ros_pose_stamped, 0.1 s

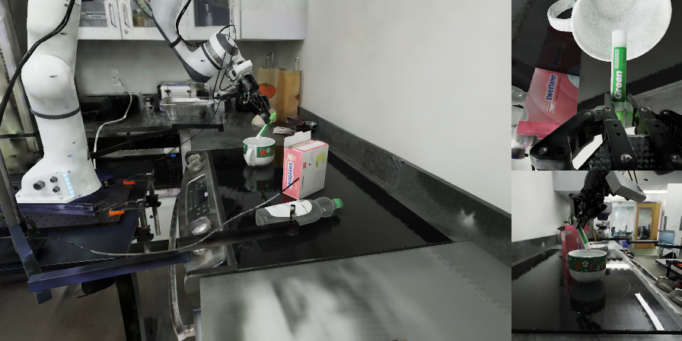R 632 113 178, 46 -41 -79, 65 76 -1, 17. Camera 371 -952 423, 18 91 -38, 98 -20 0
pose: {position: {x: 0.6319, y: 0.1129, z: 0.1778}, orientation: {x: 0.326, y: 0.887, z: -0.119, w: 0.305}}
gripper: {position: 0.0168}

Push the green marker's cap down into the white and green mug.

pose: {position: {x: 0.6221, y: 0.1201, z: 0.1195}, orientation: {x: 0.327, y: 0.888, z: -0.112, w: 0.302}}
gripper: {position: 0.0000}
